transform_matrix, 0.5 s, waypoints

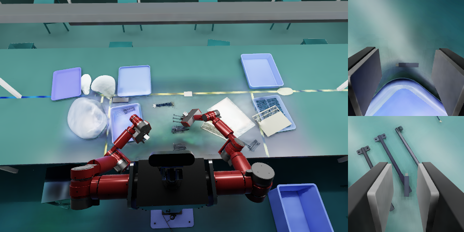R 571 -111 48, 43 47 -77, 75 -66 1, 20. L 401 190 44, -11 -14 -98, -77 64 0, 45. Camera -139 6 1376, 48 -3 -88, -4 -100 1
right matrix: 0.508 0.748 0.427 0.571 0.579 -0.664 0.474 -0.111 0.638 0.007 -0.770 0.048; gripper: 0.020
left matrix: -0.630 -0.769 -0.109 0.401 -0.757 0.639 -0.137 0.190 0.175 -0.004 -0.985 0.044; gripper: 0.045

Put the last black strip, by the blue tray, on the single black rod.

right matrix: 0.509 0.747 0.427 0.571 0.580 -0.664 0.472 -0.112 0.636 0.008 -0.771 0.047; gripper: 0.021
left matrix: -0.630 -0.769 -0.109 0.402 -0.758 0.639 -0.131 0.189 0.171 0.000 -0.985 0.022; gripper: 0.036
